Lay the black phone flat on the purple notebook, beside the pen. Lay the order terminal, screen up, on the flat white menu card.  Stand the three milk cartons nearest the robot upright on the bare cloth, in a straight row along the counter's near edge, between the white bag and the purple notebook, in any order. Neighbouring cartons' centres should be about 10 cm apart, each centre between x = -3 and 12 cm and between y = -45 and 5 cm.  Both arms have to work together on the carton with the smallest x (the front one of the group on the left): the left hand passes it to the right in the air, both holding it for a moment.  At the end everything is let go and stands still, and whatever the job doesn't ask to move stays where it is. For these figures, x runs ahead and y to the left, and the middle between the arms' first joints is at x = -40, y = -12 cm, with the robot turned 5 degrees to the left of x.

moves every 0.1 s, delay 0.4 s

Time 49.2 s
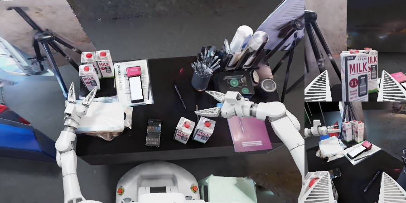C566 R549772369425553539547501588114e626726258 L399795407518497598598506482119e405772245

R446460541504481488500e469502594
R454459534505485490500e476491574
R457462526507483489500e477485565
R463468518508481489500e478483554
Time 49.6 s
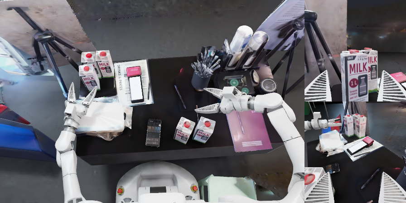C566 R548775374426559532540500592114e622733271 L399795407518497598598506482119e405772245

R470475508508482492500
R474484500507483493500
R475493495506483492500
R474495494506482492500e494475520
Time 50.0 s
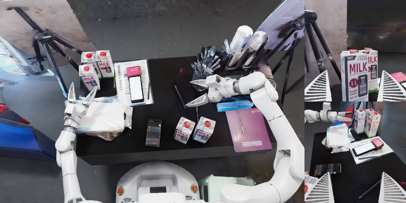C566 R534769379430569518517492598114e614733291 L399795407518497598598506482119e405772245

R477491497507482492500
R477485499508483493500
R475487498508483493500
R474490496507482493500
